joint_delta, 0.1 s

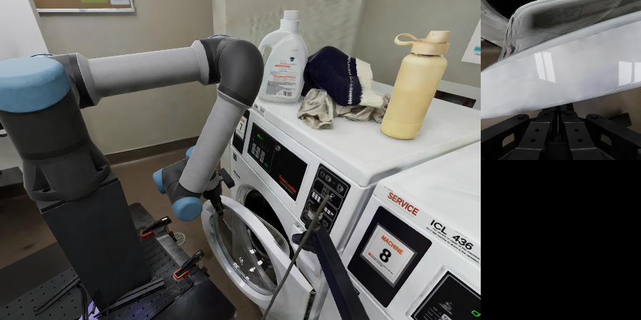R joints -198 -3 123 -223 -90 0, 398 10 -373, 20 -7 -98, -32 -95 0, 1. Camera -44 -546 314, 60 60 -53, 71 -71 0

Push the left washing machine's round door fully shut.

R513501481489493511499
